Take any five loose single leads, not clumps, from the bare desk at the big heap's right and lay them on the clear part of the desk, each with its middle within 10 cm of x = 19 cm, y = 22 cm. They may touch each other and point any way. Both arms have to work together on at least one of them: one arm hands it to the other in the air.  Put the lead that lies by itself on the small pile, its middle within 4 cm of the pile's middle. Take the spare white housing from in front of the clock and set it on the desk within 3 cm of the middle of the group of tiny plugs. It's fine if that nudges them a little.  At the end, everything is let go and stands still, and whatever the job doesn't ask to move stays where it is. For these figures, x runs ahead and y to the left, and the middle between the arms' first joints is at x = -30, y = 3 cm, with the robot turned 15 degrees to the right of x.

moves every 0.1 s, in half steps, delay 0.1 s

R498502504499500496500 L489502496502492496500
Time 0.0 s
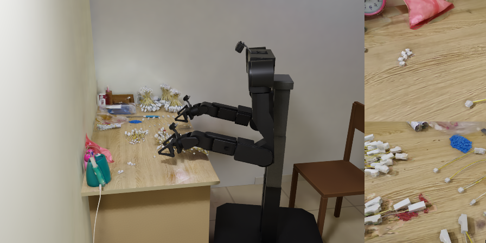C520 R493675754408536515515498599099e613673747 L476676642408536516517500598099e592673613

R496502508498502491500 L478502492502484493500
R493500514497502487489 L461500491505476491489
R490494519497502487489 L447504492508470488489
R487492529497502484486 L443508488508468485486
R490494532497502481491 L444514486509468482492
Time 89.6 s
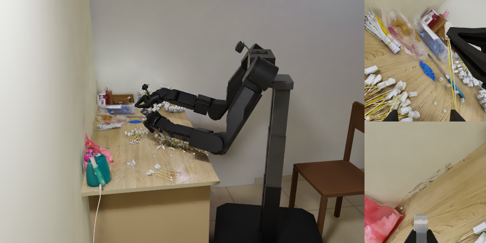C520 R434653732409531472499565576007e553658747 L451660707443508582560436548039e540660620

R492496481 L486488514
R495498481501496502493 L490488513
R493496482501494504493 L489486512504502502500
R492494481501494504493e493492514 L487484516
R493496482501496502493e493492514 L487484516504500502500
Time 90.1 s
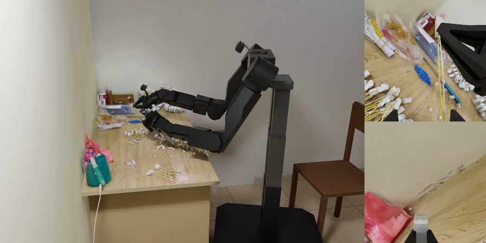C520 R432651728409526468494567574007e551657747 L449660710444506582560434546039e538659623

R494498484503494503493 L490484516
R495498497 L490486516505500503500
R497504503 L491486511
L491490505
L493490501
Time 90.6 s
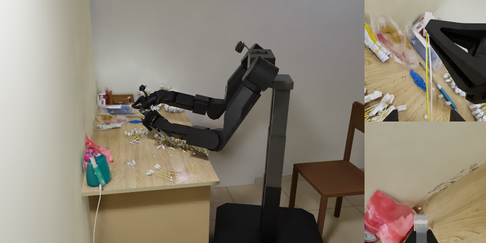C520 R431651725409525466491568573007e550656747 L449659713443503582560433544039e537659626

L494488502
R499500506 L494486502
R499500506 L494486502
L496488501
L498494501
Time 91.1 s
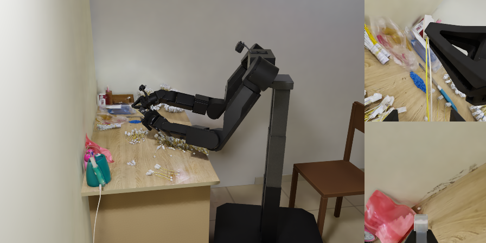C520 R431651725409525466491567574007e550656747 L448658713443503582560433544039e536658626

hold
hold
L490500516500500500494
L482502528500500500494
L481502534
L488506523
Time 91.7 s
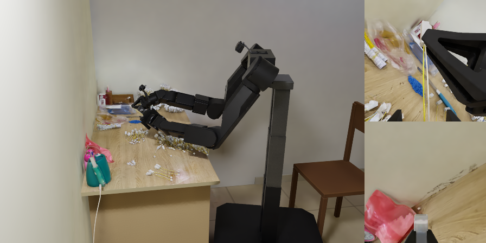C520 R431651725409525466491567574007e550656747 L446657716443501582561433543033e534657628

L490514513496500498493
L490514513496500498493
L492506515
L493504516
L493506514e481484503
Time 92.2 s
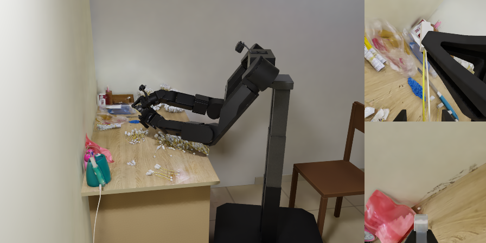C520 R431651725409525466491567574007e550656748 L443658721443502582560433543026e530654632

L492508512e480484501
L494506508
R501500494 L493504498498498501474
R501502494 L493506495500498500474
R501500494 L496504495499500498488
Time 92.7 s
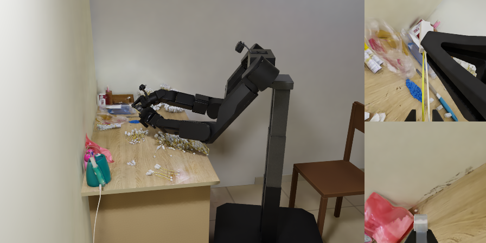C520 R431651727409525467492566574007e550656748 L443658723444502583561433543008e528652633

R501500494 L495504494
R501498494 L495504494
R501498494 L495502494
R501498494 L495502494
R501498494 L496502495
R501500494 L496502495
R501500494 L496502495
R501500494 L496502495
R501500494 L496502495
R501500494 L496502495
R501500494 L496502495
R501500494500498500527 L496502495
R501498494500498500527 L496502495
R499500498498500501520 L496502495
R499502508 L497502497
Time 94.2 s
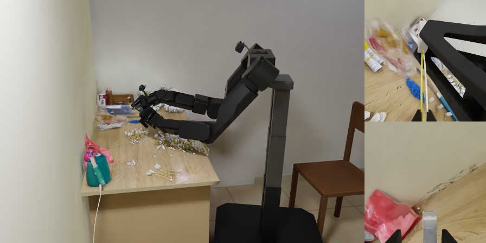C520 R431651725410525465490567574031e550656748 L442659723444503583560433543003e527652633

R502502512 L497502497
R502502512
R499500506
R509484521 L508510491
R521468535 L515522480
R535466533508494504500 L526528468496500501497
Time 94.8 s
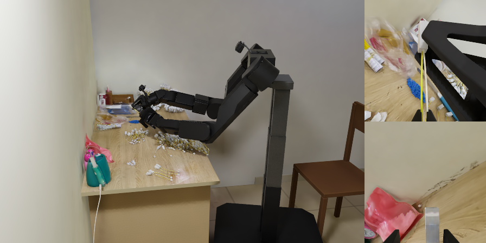C520 R432650725410526465490567574033e550656748 L442659723444503583561433543003e528652632

R546478521517486504500 L531534453492500499497
R544504497520482502500 L541522440486500499497
R539518475521480501500 L542500439482502500497
R528518471517482499500 L540480454488504507497
R528518477517482499500 L540482454488502507497
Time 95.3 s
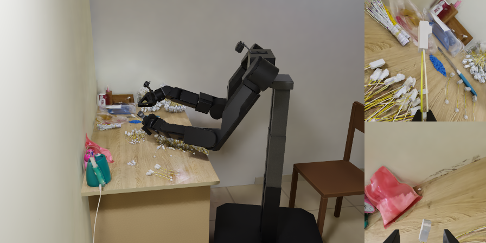C520 R441648725415530456479557579033e555657755 L447667710444517581557437553003e534656622

R530520480518482500500 L545494447483502501497
R530522483518484500500 L546494446484504503497
R530526477519482497500 L545492444483502504497
R532522476520480499500 L546492443481502503497
R527518480518484500500 L547490453484504503497
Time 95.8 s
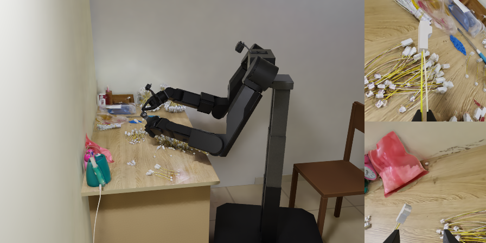C520 R448653718425539447464544582033e557657760 L454669695444533576556447564003e540658608

R530522480518484500500 L545496447483504504497
R534524475520480499500 L549494446481504503497
R530524477519482497500 L546496449483504501497
R529522478517482499500 L548496452483504501497
R532522476518480500500 L549496449480504501497
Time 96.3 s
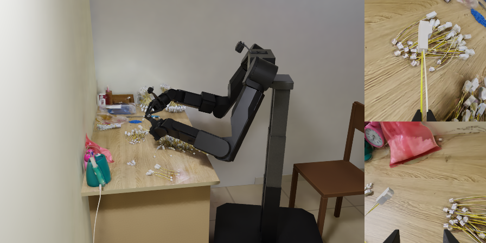C520 R455658712434547441451533581033e558656763 L461672680445548568554458573003e546656596

R529522481518484500500 L550496453484506503497
R530522480518484500500 L547500450483504501497
R534524475520480499500 L550502448480504498497
R530522477517482499500 L547498453483504501497
R527520480518482500500 L546500452481504503497e536492459
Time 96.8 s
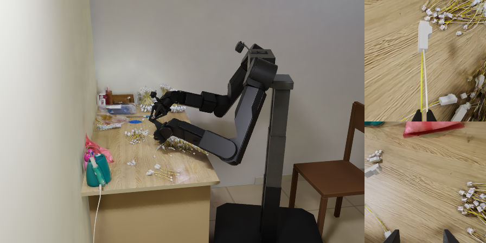C520 R461663706443556439440522577033e558655765 L467674666447560560554469579003e551653585

R527520480521480501500 L551504449479506499497e538490458
R523516481518482500500 L547502453484504500497
R517512483517482502500 L541500450483502501497
R516512484520480502500 L546506449479504499497
R514516488518484500500 L547506456482506500497
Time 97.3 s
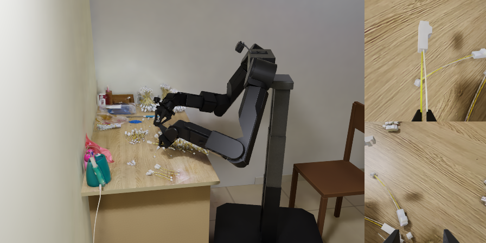C520 R469668699455566440426511566033e556653766 L475679650449573546553485583003e557649575

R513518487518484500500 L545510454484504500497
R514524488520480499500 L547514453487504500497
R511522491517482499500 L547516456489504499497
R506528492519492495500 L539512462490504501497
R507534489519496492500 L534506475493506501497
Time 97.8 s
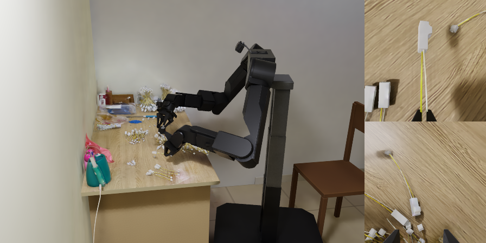C520 R472672695464574443417503556033e552651766 L481684637451579537553494585003e563644567

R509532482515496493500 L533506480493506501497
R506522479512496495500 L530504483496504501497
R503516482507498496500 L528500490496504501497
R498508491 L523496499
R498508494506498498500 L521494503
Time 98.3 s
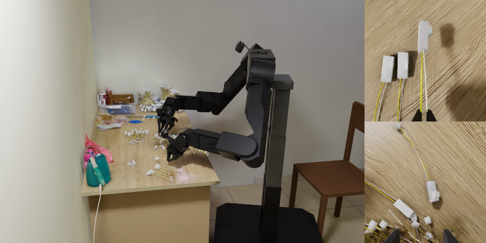C520 R475679693469581451416502555033e550650764 L485687630451581532553499585003e566641563

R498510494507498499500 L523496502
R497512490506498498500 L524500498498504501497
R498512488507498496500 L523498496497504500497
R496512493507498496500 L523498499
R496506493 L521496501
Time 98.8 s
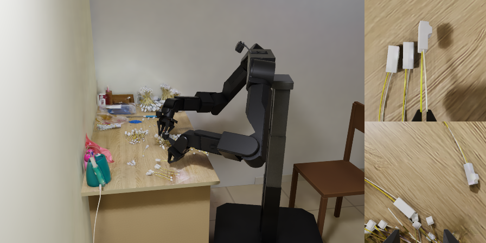C520 R475681692472585455416501554033e549650762 L486689628451582530553500585003e567640562

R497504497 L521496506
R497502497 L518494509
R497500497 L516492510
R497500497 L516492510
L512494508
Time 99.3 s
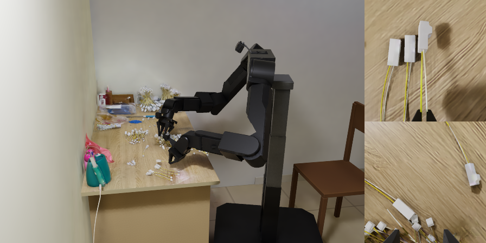C520 R474682692472585455416501554033e548650762 L487689628452582531553500585003e568639561

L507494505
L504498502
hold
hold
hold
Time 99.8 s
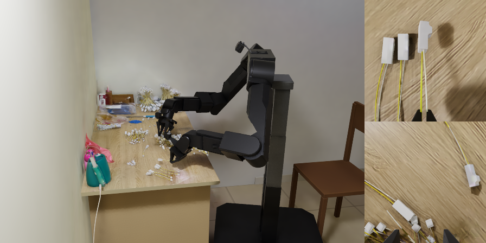C520 R474682691472585456416500554033e547649761 L488688628452582532554500584003e569639561

hold
R482504494498498501500 L501506502
R463508490497496503500 L501510502
R451510491496496501500 L501518502
R449512495496496501500 L501522502
R449518498497496500500 L502528499
R453520497497496500500 L503532497
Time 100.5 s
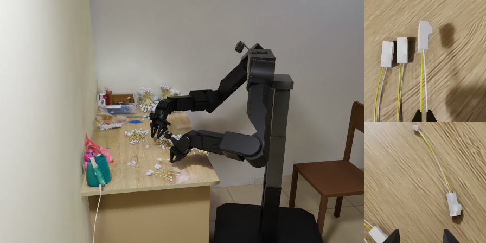C520 R464683688472582451413499549033e540644758 L488688629450580532555501583003e569639561

R472514500 L503530497
R478516502500500497500 L502534493496498495497
R480516498497498500500 L502536493496496495497
R476514499499498498500 L502538493498496494497
R482510500 L501534494499496493497
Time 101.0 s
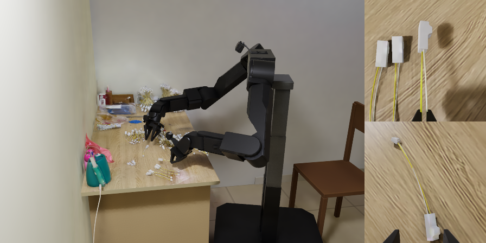C520 R456686687472581448411500546033e533638754 L489689630449580533556502583003e569639561

R490514503 L501532492498496494497
R497518503 L499532493498496494497
R500520500 L501532494498496494497
R500518500 L499532493498496494497
R499512498 L499530493499496496497
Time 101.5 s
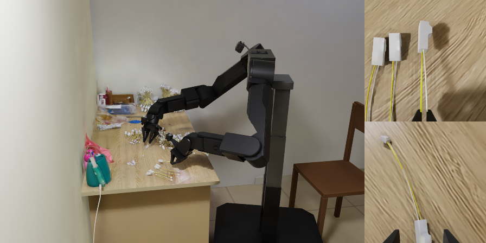C520 R454689687473581448411500546033e531635751 L489691630450580532556502583003e569640561

R498508501 L499530493499496496497
L501530492498496494497
L501528492498496494497
L501528492498496494497
L501520494
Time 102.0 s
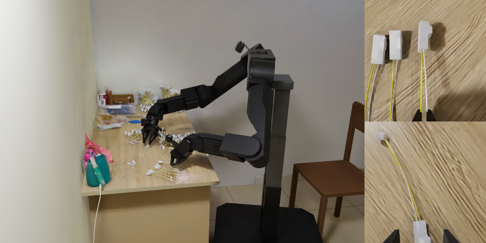C520 R454690687473581448411500546033e530635751 L489693629450581532555501583003e569640562

L500510497
L499504498
hold
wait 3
R500506500
R500514500
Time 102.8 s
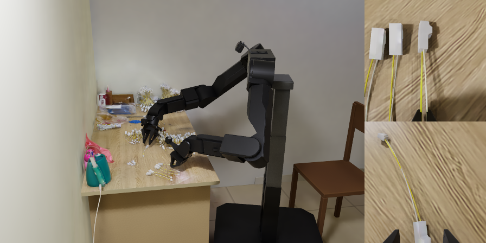C520 R454690687473581448411500546033e530635751 L489694629451581531555501584003e569641562

R501520502
R500520500
R497520503
R498518504
R499512506500500500467 L500502500500500500517
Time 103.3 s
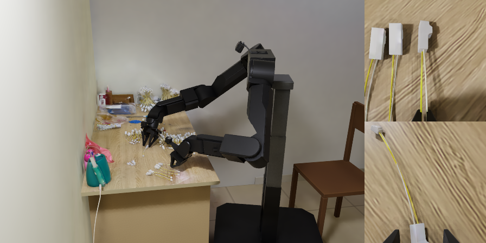C520 R453695687473581448411500546033e529634749 L489694629451581531555501584003e569641562

R501506502500500500467 L500502500500500500517
R501502502500500500482 L500500500500500500513
R501502502499500498492 L498494501
R501502502500500500492 L498492501
R500502503500502500492 L498494501
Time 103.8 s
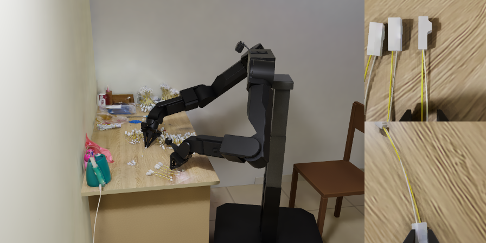C520 R454695687473580447411500546009e529634749 L489695628452582531554501584019e569641562

L498494501
R502478499 L501468502
R501454502 L501444502
R492432525497510503492 L511406501504502505540
R487428560495518504492 L522380492504504507540
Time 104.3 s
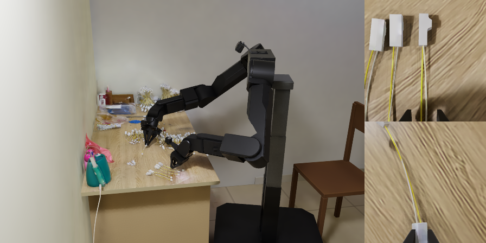C520 R453688688473582450412500548009e530635752 L490690628454584530553499585034e570639561

R487456578495518504492 L522398492502506509540
R489484580497516503492 L527436504501506504527
R492498572497516500492 L525456505501504502515
R492500575497518500492 L519470507501506502505
R490498579497518500492 L514480504
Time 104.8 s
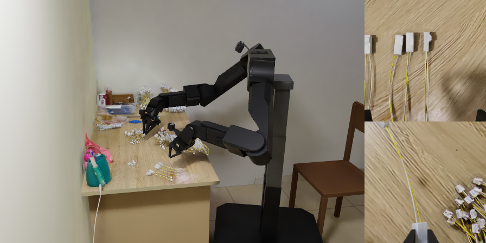C520 R450683706465581453420500560009e535636762 L493675625451582530554501584079e571633556

R490498579498516501492 L511488507
R490498579498516501492 L511488507
R491500580499518498492 L511488507
R490500581499518498492 L511490507
R494502552497512500492 L507492505
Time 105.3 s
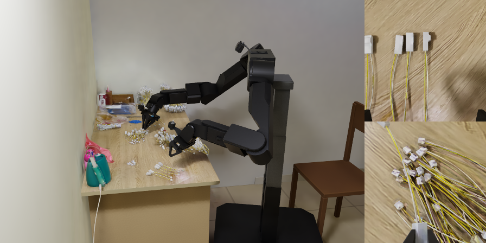C520 R447682724459581458428499569008e538635769 L493674626451582531554501584079e572632555

R494508549499512498492 L505496503
R493506548497514500492
R494508555499514498492
R497506544500510500492
R499514527500506500492
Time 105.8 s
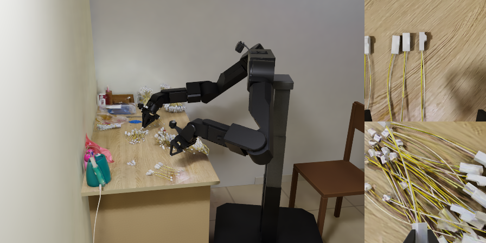C520 R446684733456581461434500575008e540634772 L494674626451582531555501583079e572632555

R498516517
R499524521
R500518516
R501514510
R498510507
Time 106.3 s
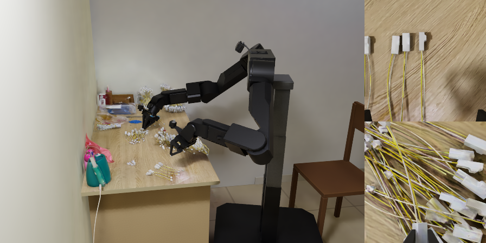C520 R445688735455580461435500576008e540634773 L494674626451582531555501583079e572632555

R499514506
R499514506
R500512503
R498506501
hold
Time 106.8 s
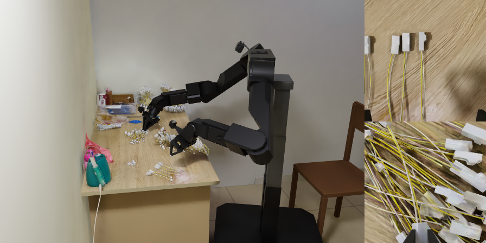C520 R446691737455581462436500577008e540634772 L494674626451582531555501583079e572632555

R497498497
R497498497
R498498494
R497498497
hold
hold
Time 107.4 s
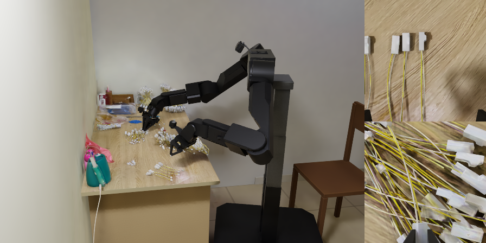C520 R445691736455581462435500576008e539634772 L494674626451582531555501583079e572632555

hold
hold
R500500500500500500514
R500500500500500500512
R500500500500500500509
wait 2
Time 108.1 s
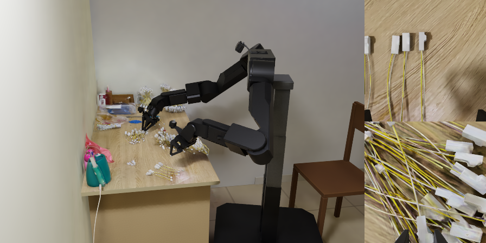C520 R445691736455581462436500576019e539634772 L494674626451582531555501583079e572632555

hold
R501474502
R501448502
R507408505495500504540
R519392523497500505540
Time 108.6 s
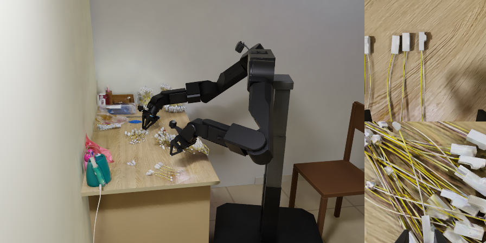C520 R446683735458582462435502576034e540634774 L494674626451582531555501583079e572632555

R521410532499502508540
R521438522499502506526
R515470503497498503514
R506486501
R505498509
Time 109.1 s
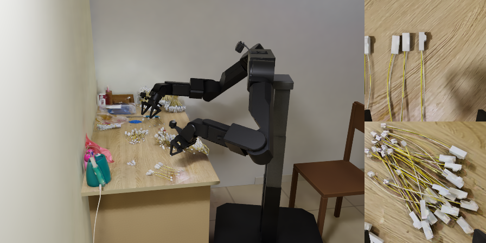C520 R449670739455581462435499576078e545634779 L494674626451582531555501583079e572632555

R505498509
R505498509
R504500507
hold
hold
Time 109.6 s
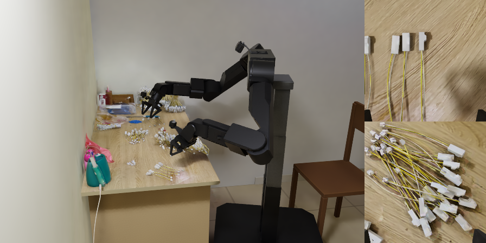C520 R450669740455581462435500576078e545634780 L494674626451582531555501583079e572632555

hold
hold
hold
hold
hold
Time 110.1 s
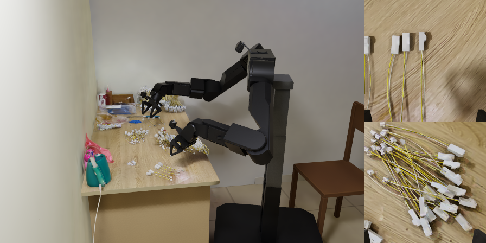C520 R450669740455581462435500576078e545634780 L494674626451582531555501583079e572632555

hold
hold
hold
hold
hold
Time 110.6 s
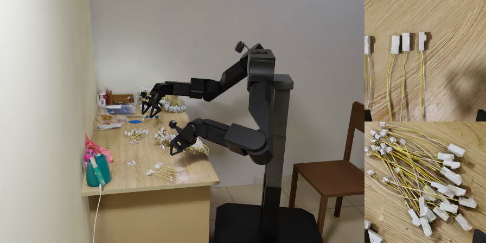C520 R450669740455581462435500576078e545634780 L494674626451582531555501583079e572632555

done
